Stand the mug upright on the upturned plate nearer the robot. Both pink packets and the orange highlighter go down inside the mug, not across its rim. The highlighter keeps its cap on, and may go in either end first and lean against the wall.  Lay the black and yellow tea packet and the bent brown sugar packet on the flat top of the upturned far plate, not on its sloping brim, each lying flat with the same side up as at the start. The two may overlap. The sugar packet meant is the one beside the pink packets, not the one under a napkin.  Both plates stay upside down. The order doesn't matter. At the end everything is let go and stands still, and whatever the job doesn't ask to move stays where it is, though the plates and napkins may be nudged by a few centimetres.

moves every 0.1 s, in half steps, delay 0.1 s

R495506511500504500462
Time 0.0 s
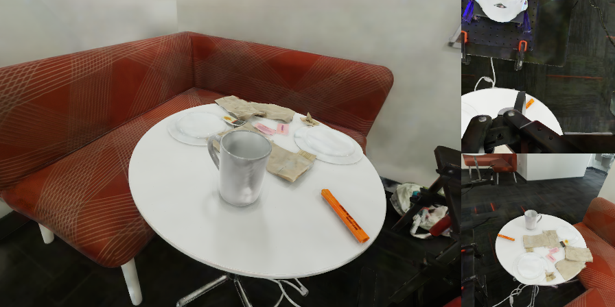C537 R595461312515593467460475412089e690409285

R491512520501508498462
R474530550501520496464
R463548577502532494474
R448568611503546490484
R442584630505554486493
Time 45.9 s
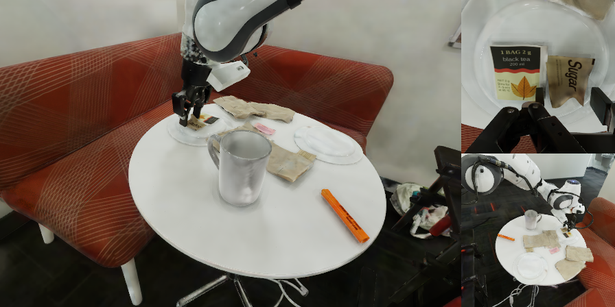C537 R476575391483598509451499413054e587470333

R540404502504498505500
R579410502508498513500
R593432500508498513500
R636456496510498517500
R629484484506500512500
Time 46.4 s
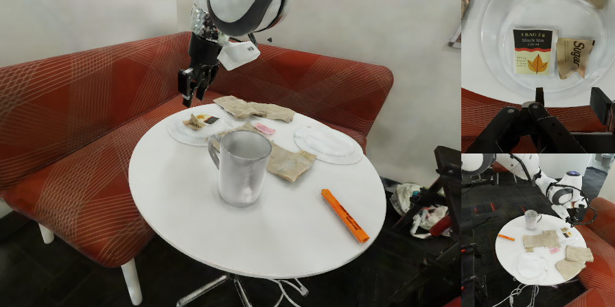C537 R480562395475596513452500412054e591455333

R661498477508498516500
R685504472511496523500
R698494476515496528500
R717492478515496528500
R712494474513496524500
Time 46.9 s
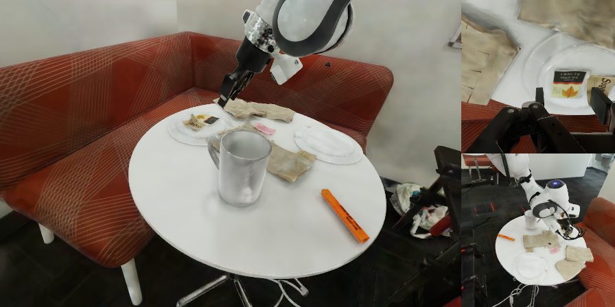C537 R504562397461590520452499412054e603437336

R690488478514496522500
R636480484512494518500
R589478485510494514500
R541474487507494510500
R510474490506496509500
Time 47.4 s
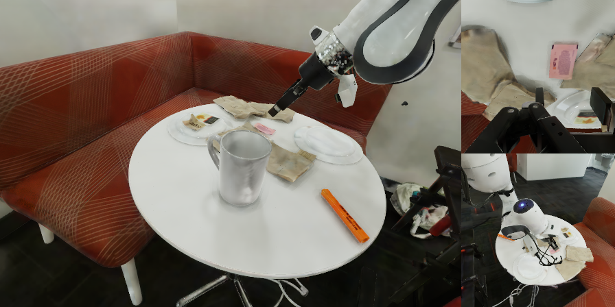C537 R535565396452584525452499412054e622430347

R491472491505496506500
R486472495504496505500
R487474501504498505500
R490476503504498505500
R493480503
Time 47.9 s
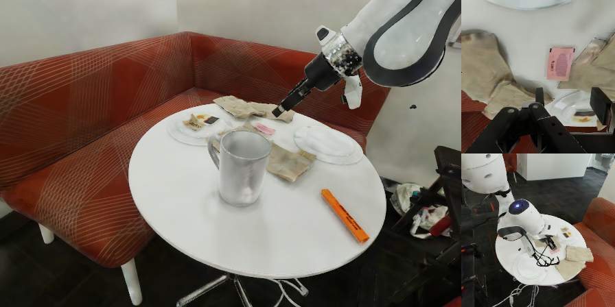C537 R536564394450583526454500411054e624429348

R497488500
R500494500
hold
hold
hold
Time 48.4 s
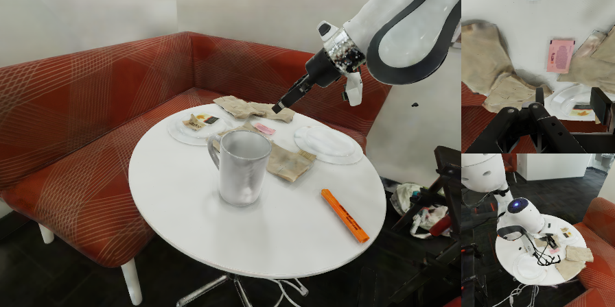C537 R536561395449582526454500411054e624428347

hold
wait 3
R497512500
R494522501
R492552501500502500500
R488582504
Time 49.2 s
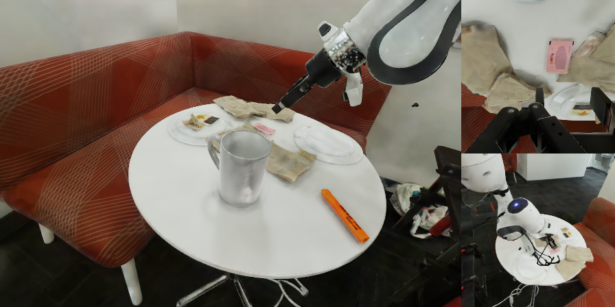C537 R536562394449582526454499411054e624429348

R484598506
R480604511502504501500
R478588514
R480574515
R481554516
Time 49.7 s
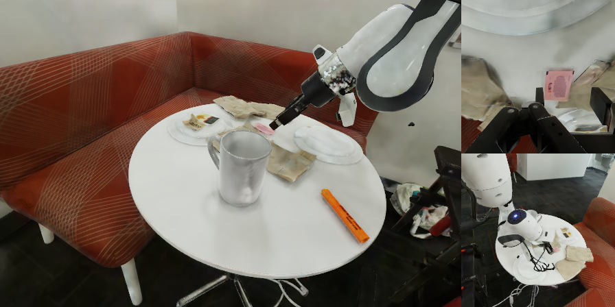C537 R536574393449582526452498412054e620437353

R486540517
R487530515
R490526515505498496500
R491524513505498496500
R491524513505498496500
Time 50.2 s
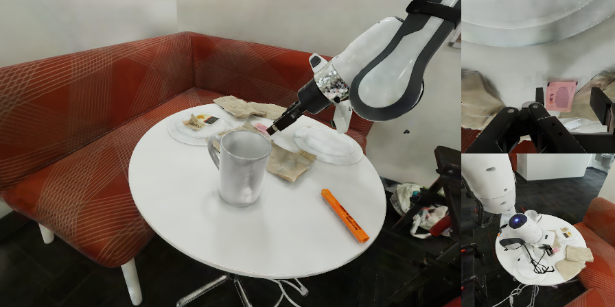C537 R535578393449582526451497413054e618441355

R490524510505498496484
R492524511505498496485
R492522511504498498487
R492522511
R493520510
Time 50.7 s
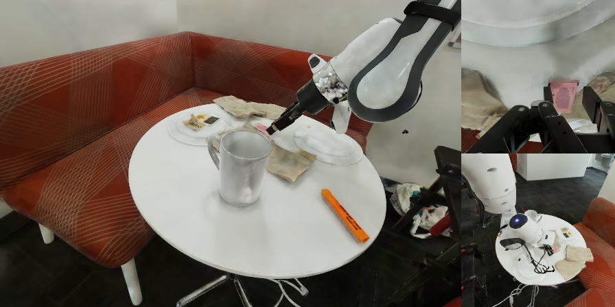C537 R535579394449582526452498413038e617442354

R495516507
R497508505
R502506501
R504506501
R506506499
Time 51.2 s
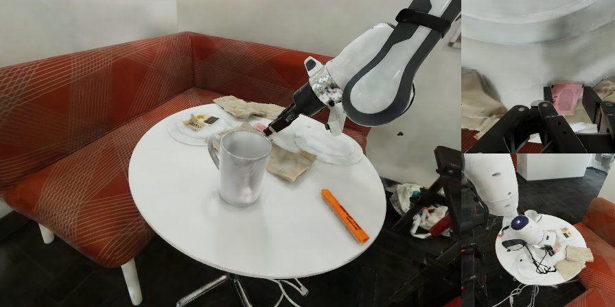C537 R533580395448581527453499412038e615444355

R506506499
R506508499
R506510499
R507510497
R507510497
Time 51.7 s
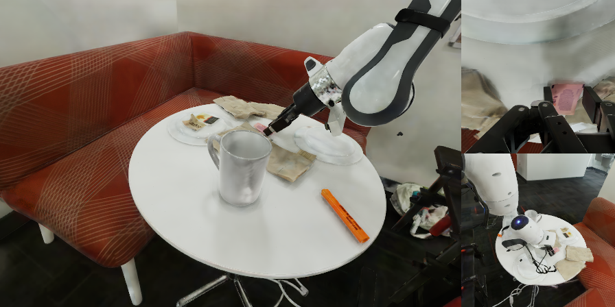C537 R533580395449581527452500412038e615444355

R507510497500500497462
R507510497500500497462
R505510496497500498464
R503510492497500498468
R503510492497500498468
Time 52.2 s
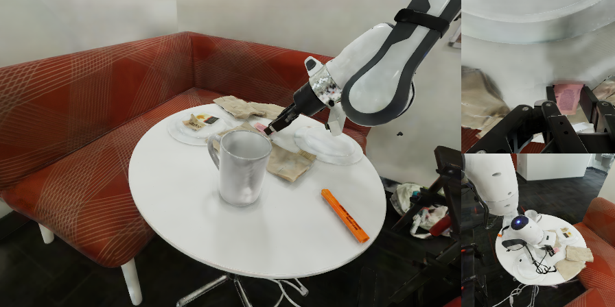C537 R533580396449581528452500412033e615444355

R503510492497500498468
R503510492
R503510492
R503510492
R503510492
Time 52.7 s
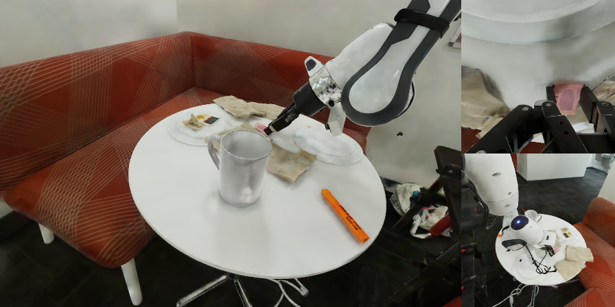C537 R533580396449581528452500412033e615444355

R503510492
R503510492
R503510492
R503510492
R503510492
R503510492
R503510492
R503510492
R503510492
R503510492
R503510492
R503510492
R503510492
R503510492
R503510492
R503510492
R503498492
R503486492
R503450490
R500414486496498495490
R490374456492494484490
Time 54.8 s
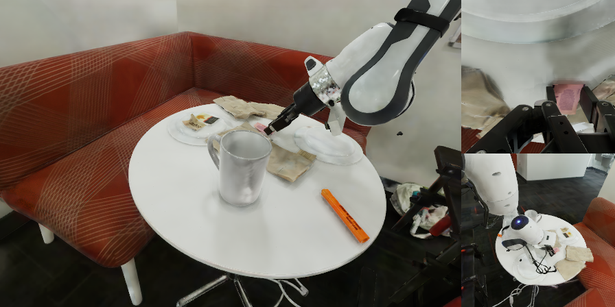C537 R533580396449581528452500412033e615442353

R481344423487492476490
R475336384484488467490
R475338359483486461490
R479348350483488458490
R482358350482490456490
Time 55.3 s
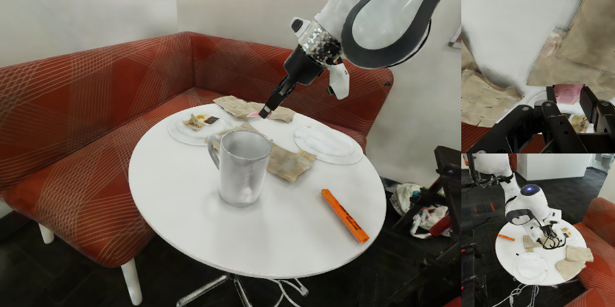C537 R525560382462591517460501408033e616424333

R482374357482492456490
R477390366484490454490
R473414373486490454490
R467436374489490453490
R463460386493490458490
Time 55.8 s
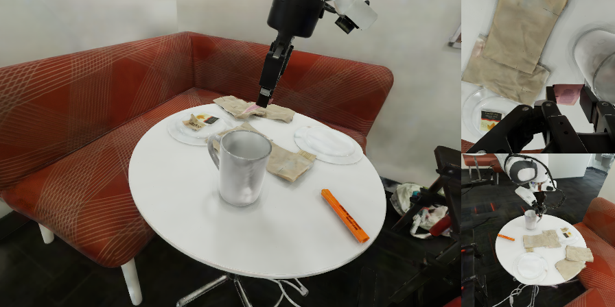C537 R517540351488599500470497405033e618414313

R460480398498492462490
R467498432501496471490
R474506464503498478490
R488506496506502485490
R496500517507504490490
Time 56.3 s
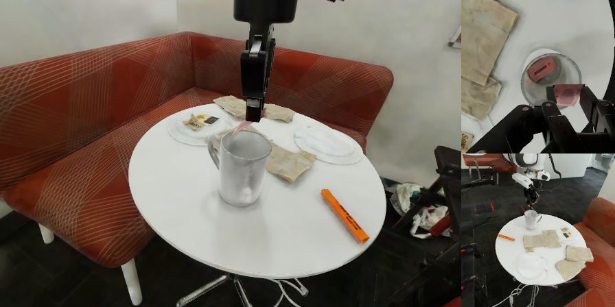C537 R511537330507600494477495403033e612418309

R501494523509504494490
R504488522508504496490
R507488522508504496490
R508488520508504496490
R507490517507504497490
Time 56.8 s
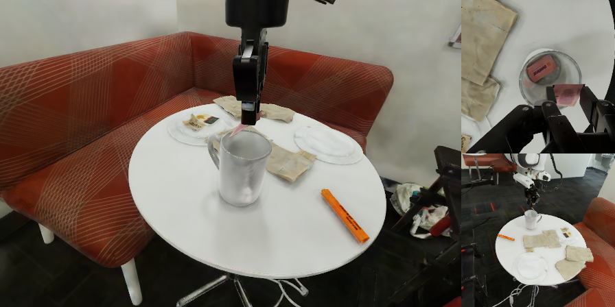C537 R510537331509599494477497403033e609419310

R506492512506504499490
R505496506
R504496501
R504496498
R503496495
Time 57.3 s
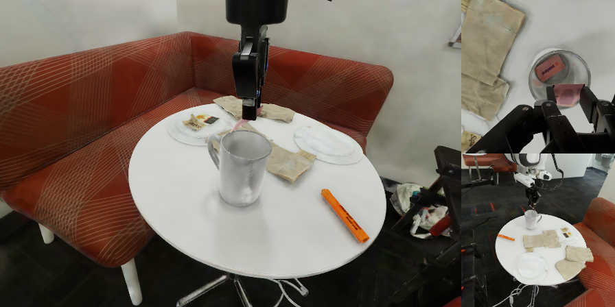C537 R510537333510599497475500403033e610419310

R504496498
R504496498
R506498499
R506498499
R506500499
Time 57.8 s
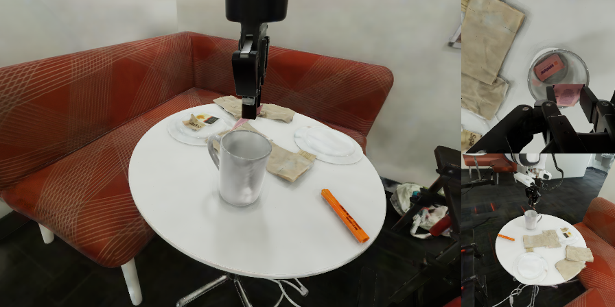C537 R510536333510599497475500403033e610419310

R506502499
R506502499
hold
hold
hold
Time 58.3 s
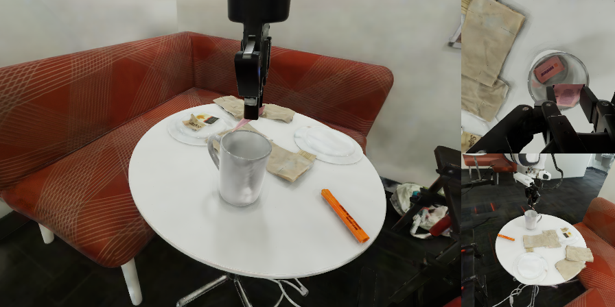C537 R511536332510599497475500403033e610419310

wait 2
R499514502
R499528502
R498560503
R495588504
R492608504
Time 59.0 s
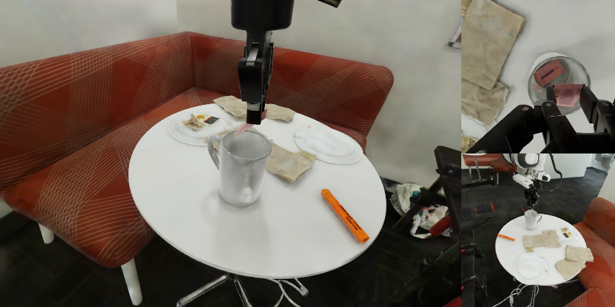C537 R512539332510599497475500403033e610419310

R489618505
R487600505
R485578507
R485546507
R484524506
